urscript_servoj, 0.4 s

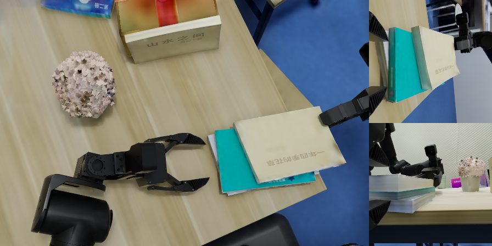R joints -5 -59 25 -77 -67 64 87, 267 -273 49, 3 100 0, -4 0 -100, 49. L joints -9 32 -32 -106 5 9 -74, 285 -14 38, -26 -87 -42, -96 29 0, 67. Camera 216 58 901, 18 -7 -98, -38 -93 0
servoj([-0.0896, -1.0363, 0.4329, -1.3484, -1.1696, 1.1243, 1.5236]) # right
rq_move(122) # right
servoj([-0.1488, 0.5658, -0.5520, -1.8577, 0.0798, 0.1524, -1.2833]) # left
rq_move(75) # left

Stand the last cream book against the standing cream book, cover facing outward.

servoj([-0.0619, -1.0178, 0.4014, -1.3823, -1.2175, 1.1419, 1.4526]) # right
rq_move(255) # right
rq_move(76) # left
